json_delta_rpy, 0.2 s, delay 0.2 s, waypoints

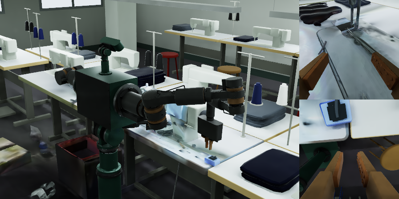R 329 -432 130, 1 0 -100, -9 -100 0, 17. L 448 213 40, 47 75 -47, 85 -53 -1, 53. Camera -1000 -1555 982, 61 72 -33, 77 -64 0

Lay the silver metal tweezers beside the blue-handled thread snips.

{"right": {"rotation": {"roll": 0.1, "pitch": -0.2, "yaw": 0.6}, "grip": 0.23}, "left": {"position": {"x": 0.3, "y": -0.2, "z": 0.1}, "rotation": {"roll": 0.1, "pitch": -0.2, "yaw": 0.1}, "grip": 0.75}}
